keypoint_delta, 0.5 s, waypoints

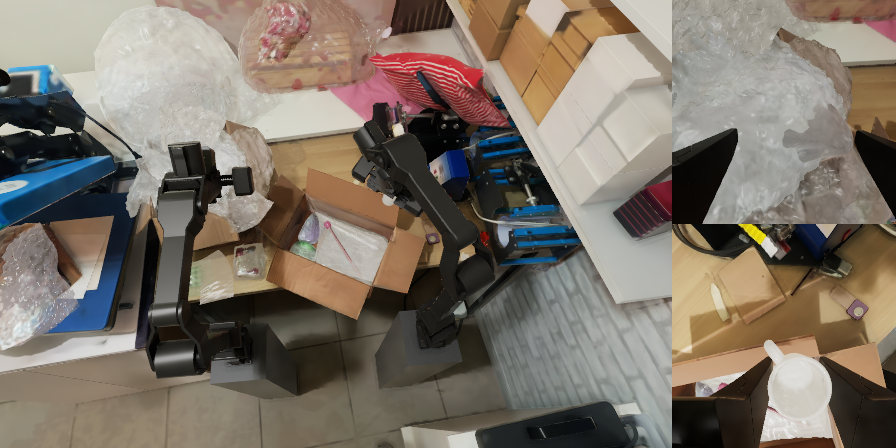R 130 725 491, 16 93 32, 80 6 -60, 31. L -288 679 510, -5 65 76, 100 -1 8, 86. Camera 952, -1 87 49, 100 1 0

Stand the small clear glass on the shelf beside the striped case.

R642448496523490516504496511 L500500500
